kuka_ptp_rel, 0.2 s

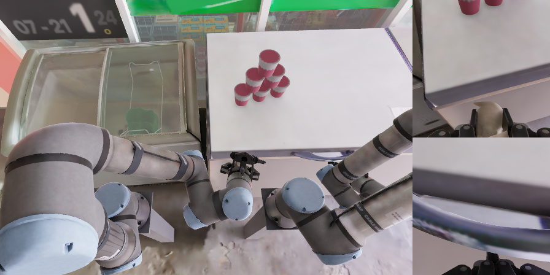R joints -153 -139 -149 34 138 -70, 215 -580 -70, 75 18 -64, 23 -97 0, 1. L joints -165 -96 -138 -12 126 -53, 143 -131 117, 65 -17 -74, -25 -97 -1, 30. Camera -180 -9 938, 48 1 -88, -2 -100 -2

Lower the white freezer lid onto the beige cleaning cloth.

R: PTP_REL {A1 0.07, A2 1.91, A3 -0.41, A4 -1.37, A5 0.03, A6 0.10}
R: GRIP(0.0)
L: PTP_REL {A1 -0.75, A2 -3.04, A3 -0.89, A4 4.77, A5 1.63, A6 -0.10}
L: GRIP(0.1)
